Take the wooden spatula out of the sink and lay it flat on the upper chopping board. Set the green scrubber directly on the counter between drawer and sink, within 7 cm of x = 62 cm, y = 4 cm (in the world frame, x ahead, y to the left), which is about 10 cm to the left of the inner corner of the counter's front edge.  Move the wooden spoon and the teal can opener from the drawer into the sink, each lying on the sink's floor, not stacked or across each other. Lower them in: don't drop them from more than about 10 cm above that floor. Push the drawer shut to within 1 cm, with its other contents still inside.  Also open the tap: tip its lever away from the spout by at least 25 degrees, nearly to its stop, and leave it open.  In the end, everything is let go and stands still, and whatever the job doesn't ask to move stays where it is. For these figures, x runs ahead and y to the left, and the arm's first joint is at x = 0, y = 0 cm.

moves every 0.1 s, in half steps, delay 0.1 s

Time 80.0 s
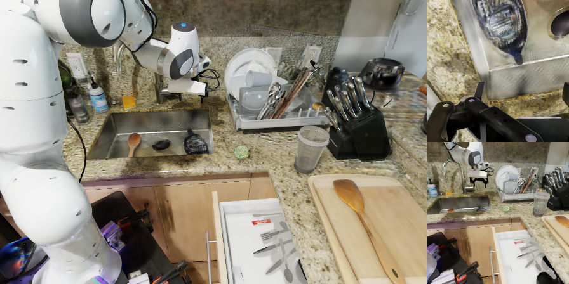C537 R474623487498593537401494510089e439516362

R470492610510504507500
R471492612510504505500
R473492612510504505500
R475494612512504505500
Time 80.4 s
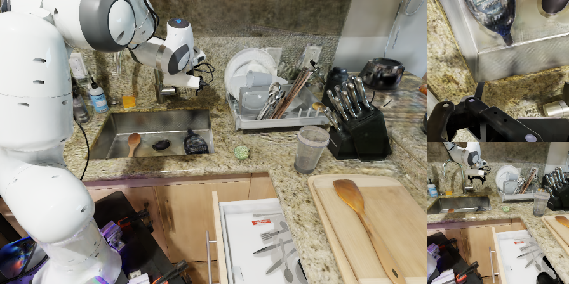C537 R468620500497591542401492511089e440519367

R479494613512504505500
R481496613512504503500
R481496613512504503500
R479496615512504503500
